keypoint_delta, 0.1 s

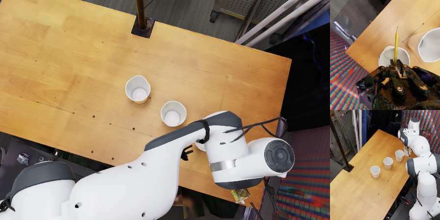R 251 938 26, 0 100 0, -50 0 87, 7. Camera 1063, 2 98 20, 100 -2 0

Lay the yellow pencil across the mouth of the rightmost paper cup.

R500500500520500465480500535
